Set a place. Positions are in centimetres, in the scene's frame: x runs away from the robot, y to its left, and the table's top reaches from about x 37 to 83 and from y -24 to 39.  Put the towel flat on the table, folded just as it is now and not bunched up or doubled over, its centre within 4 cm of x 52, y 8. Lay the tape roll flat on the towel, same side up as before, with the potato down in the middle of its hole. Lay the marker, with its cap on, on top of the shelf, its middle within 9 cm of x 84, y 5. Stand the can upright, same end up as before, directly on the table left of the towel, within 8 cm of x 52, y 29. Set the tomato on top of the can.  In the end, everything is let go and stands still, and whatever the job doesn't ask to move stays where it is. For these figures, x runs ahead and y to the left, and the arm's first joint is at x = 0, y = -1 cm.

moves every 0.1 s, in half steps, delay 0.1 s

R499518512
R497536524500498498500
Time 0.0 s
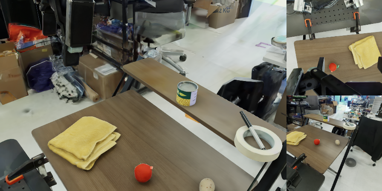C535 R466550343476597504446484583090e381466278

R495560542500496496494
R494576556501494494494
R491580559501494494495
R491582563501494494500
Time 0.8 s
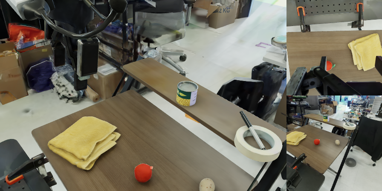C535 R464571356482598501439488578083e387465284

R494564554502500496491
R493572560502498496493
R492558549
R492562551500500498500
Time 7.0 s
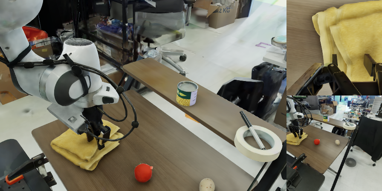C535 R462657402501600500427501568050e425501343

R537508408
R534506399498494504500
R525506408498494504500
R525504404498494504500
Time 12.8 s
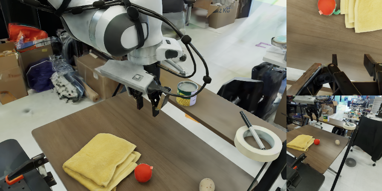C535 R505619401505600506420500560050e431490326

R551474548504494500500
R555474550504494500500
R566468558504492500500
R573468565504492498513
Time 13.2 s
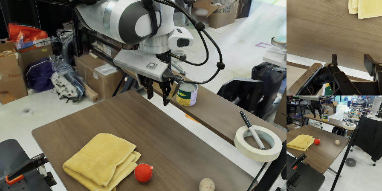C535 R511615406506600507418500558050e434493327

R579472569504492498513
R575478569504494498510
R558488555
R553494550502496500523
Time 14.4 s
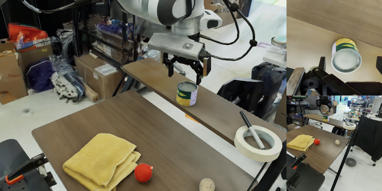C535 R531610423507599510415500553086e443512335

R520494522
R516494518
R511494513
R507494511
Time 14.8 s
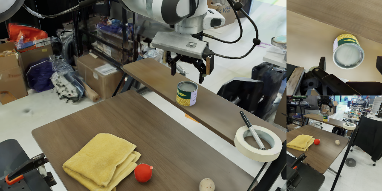C535 R533610424507599511415500552086e444515336

R503494508
R501494508
R501494506
R502494504
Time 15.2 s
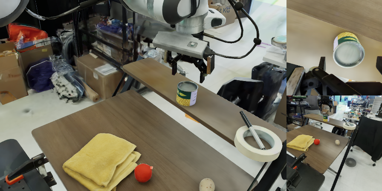C535 R533610425507599511415500552086e444516336

R502496502
hold
hold
hold
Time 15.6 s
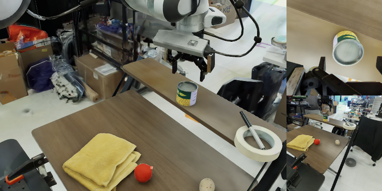C535 R533609426507599511415500552086e444517337

hold
R502530504
R503560510
R505564513
R508568515
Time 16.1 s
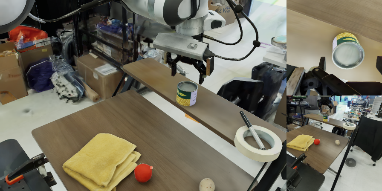C535 R533615425505599510415499552086e445519337

R512562517503498494500
R514546518505498494500
R512534515503500494500
R510520515503500494500
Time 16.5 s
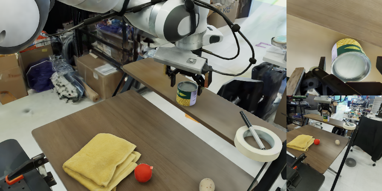C535 R533623426504599511414498552086e446525338

R511510513503500494500
R509502513503500494500
R509500511503500494500
R507498511503500494460
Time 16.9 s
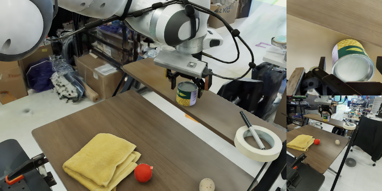C535 R534625427505599511415498552086e447527339

R505498511503500494460
R505498509503500494460
R503498506500500496460
R502498502500500496460
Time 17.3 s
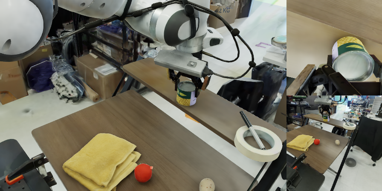C535 R534624428506599512414499552064e447527339

R500498498498500498460
R500484496498500498460
R501472494
R501446492
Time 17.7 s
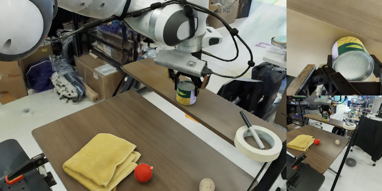C535 R534624429507599513414499551064e447527339

R501420492
R497428490
R494446485
R490468483494500503490
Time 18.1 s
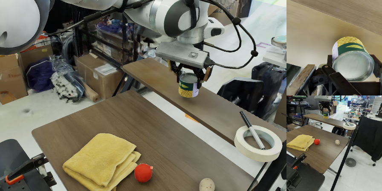C535 R536616430509599514414500551064e446524339

R488486483494500503490
R488492483494500503490
R488492483494502503490
R490490485
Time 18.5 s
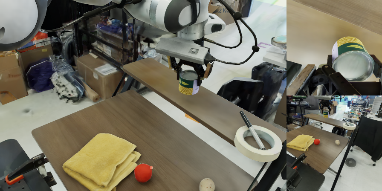C535 R535615430508599513414500551064e446523339

R493490487
R495492489
R497496492
R497500494
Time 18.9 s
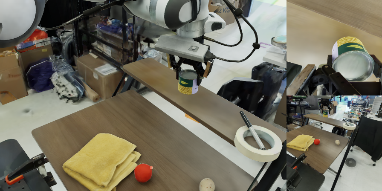C535 R535614428507599512414500551064e445522338

R498502498
hold
hold
hold
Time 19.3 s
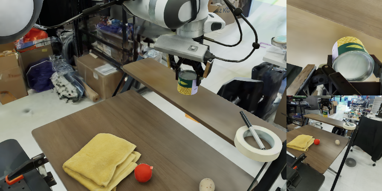C535 R534614428507599511414500552064e445521338

R482504502502498500490
R462508502502494498490
R435512503502492498490
R413514502502490498490
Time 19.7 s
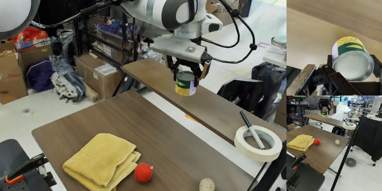C535 R531615428507599511414500551064e444518338

R405512499502490500490
R400512497502488500490
R398512494502488498490
R396512496502488498490
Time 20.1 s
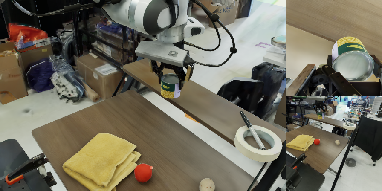C535 R518618428506599511412500547064e439510338

R396518496502488498490
R398520498502488498490
R400524499502488498490
R401526501502486496490
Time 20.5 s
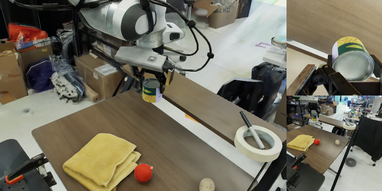C535 R503622427504599511409499542064e434503337

R403528501502486496490
R405528503504486496490
R405526505504486496490
R405526507504486496490
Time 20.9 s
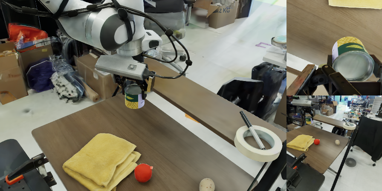C535 R488628427504599511407499537064e430499337

R405526507504486496490
R404526509504486498490
R406526511504488498490
R408524512504488496490
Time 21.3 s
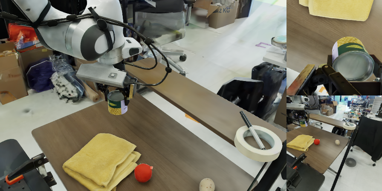C535 R474634426503599511405499532064e427497338

R408524514504486496490
R406526513504486496490
R406526513504486496490
R408528514504486496490
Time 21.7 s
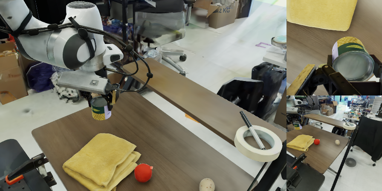C535 R460639426503599511404499527064e423496340

R410528514504486496490
R418528515504488496490
R442520516504490496490
R462526518504492496490
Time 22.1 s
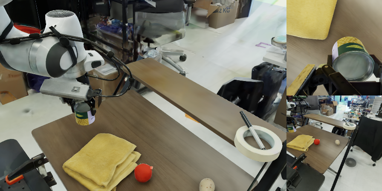C535 R447644425502599511402499522064e420496342

R480532520504494496490
R488538521506494499490
R489542523506496499490
R491542525506496499490
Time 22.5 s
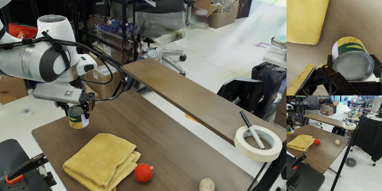C535 R444646424502599511402500521064e418497344

R491538527504496498490
R491532529504496496490
R492530531506496497490
R494528534506494497490
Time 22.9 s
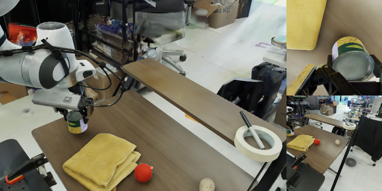C535 R442650423502599511402500521064e418499345

R494528534506494499490
R496524532504496498490
R500520532506496499490
R500516534506496499490
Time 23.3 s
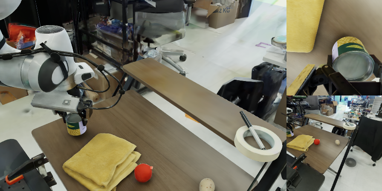C535 R441652423502599511402500520064e418500346

R502514536506496497490
R502512534506496499490
R502512534506496499490
R501512530
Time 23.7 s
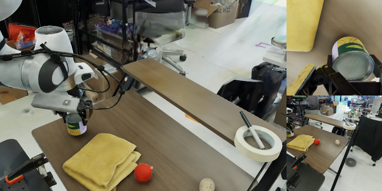C535 R442653424502599512402500519064e418501347

R499512524
R498508516
R497502510
R498498504
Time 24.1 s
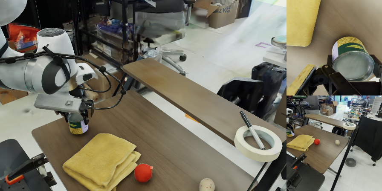C535 R442655428503599514402500518064e419503348

R498494500
R498494496
R501496494
R501496494
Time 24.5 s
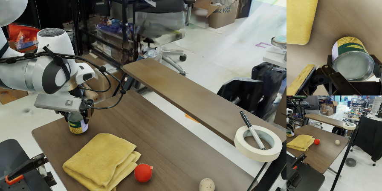C535 R442654428502599514402500518064e419504349

R501496494
R501496494
R501496494
R499496494
R499496494
R497496494
R497496494
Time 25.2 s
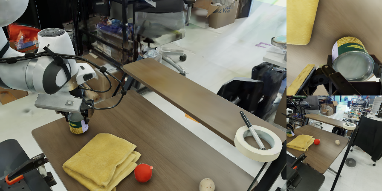C535 R442654428502599514402500519064e419504348

R497496494
R498496496
R498496496
R500496498
R502506500
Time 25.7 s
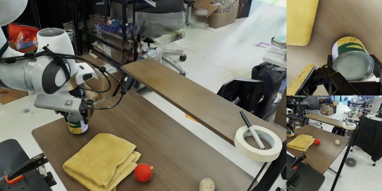C535 R441654427502599514402500518064e419503348

R502516504
R502518504
R504518504
R504518504498500500520
R504520504498500500520
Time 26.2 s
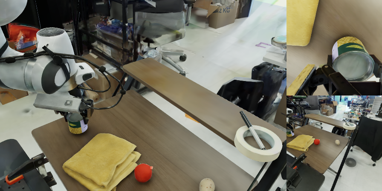C535 R441654427502599514402500518064e419503348

R504518504498500500520
R504518504498500500513
R502492502
R500466500
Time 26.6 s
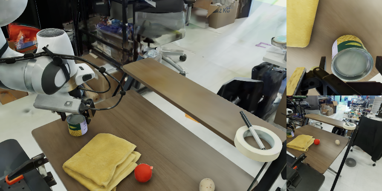C535 R441655427502599513402499518084e419503348

R515422494500498498500
R526386483
R550388471502494496500
R567408457504490496500
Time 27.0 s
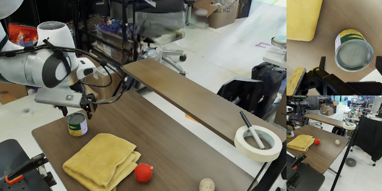C535 R444648428503599514402500519084e419500345

R578436449504488496500
R560462454502490498500
R559472460502488498500
R560472467504486498500
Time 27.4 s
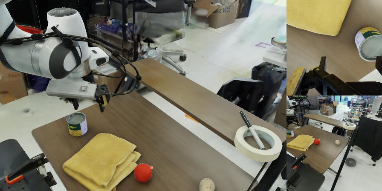C535 R456639423505599516401502516084e423494338

R568466467504486496500
R559468473504488498500
R563464473504488496500
R565464475504486496500
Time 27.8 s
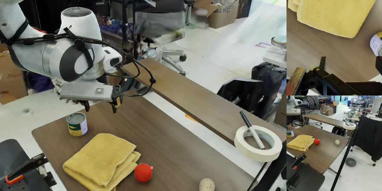C535 R467636418505598518401503512084e428493333

R573462474506486497500
R563466481504488496500
R569466482504488498500
R570466482504488498500
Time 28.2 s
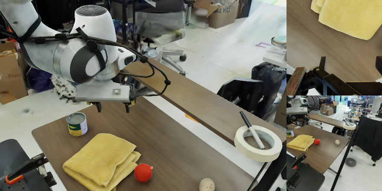C535 R478633414506598521400505508084e432492328

R579464481506486497500
R566470485504488498500
R568470484504488498500
R570470486506488499500
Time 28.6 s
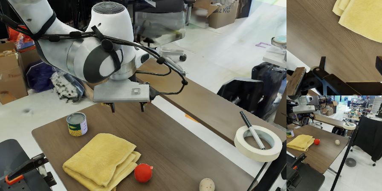C535 R490629409508597523400507503084e436492322

R578470487508488499500
R563476491506490501500
R567478492506490501500
R571480494508488501500
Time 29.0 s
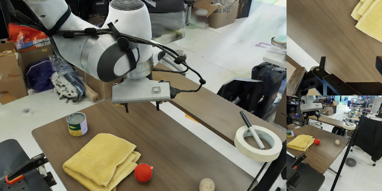C535 R501625405509597524400509499084e440492317

R579478495510488501500
R567484498508490501500
R573484496508490501500
R575482498510488501500
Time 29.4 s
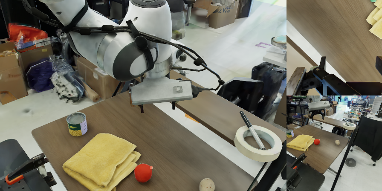C535 R511622402509596526401511495084e443493313

R583478497510488501500
R570482500510490501500
R573482498510490501500
R574482500510488501500
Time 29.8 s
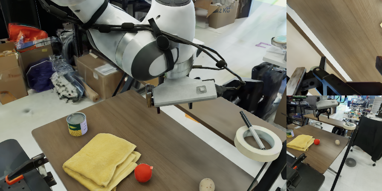C535 R523619397510595528401513491084e447496309

R583480499512486499500
R570482502512488501500
R574482500512490501500
R578482501512488501500
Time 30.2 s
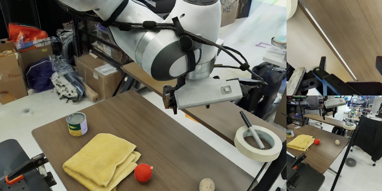C535 R534616394510595530402514487084e450499306

R587478500512488499500
R572480504512488499500
R576482505512488499485
R578482503512488499485
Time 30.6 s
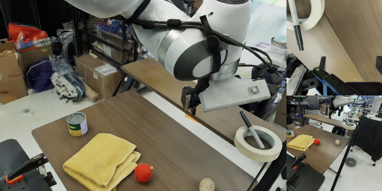C535 R545613390510594532403516484082e454503303

R584480502514488500488
R574482504514488502500
R570484506514488502462
R561488511512490501462
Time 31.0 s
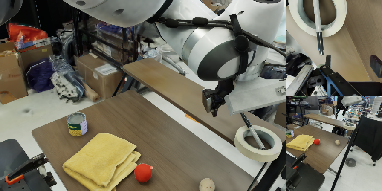C535 R556611386509594534403517480067e457508302

R555490514512490499466
R546490517512492499476
R538490518512492499486
R532490518512492501500
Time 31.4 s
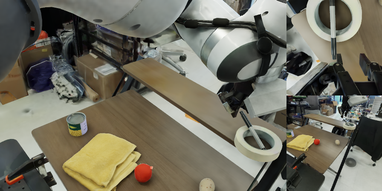C535 R563610384510593536404518478032e460513302

R528490519510492501500
R526490519510492501500
R524492519510492501500
R524492519510492501500
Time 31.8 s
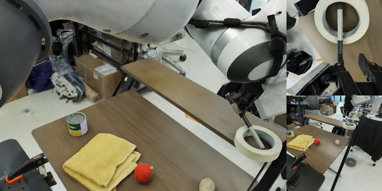C535 R566609383509593536404518477032e461516302

R520492520510494499500
R513494524510494499500
R507494525510494501500
R503494527510494501500
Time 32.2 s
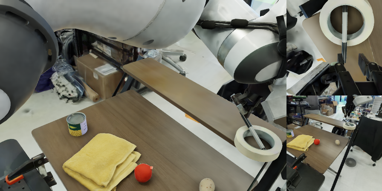C535 R568609383509593537405519477032e462518302

R503494525510496501500
R501494524510496501500
R502494520508496501500
R502496514
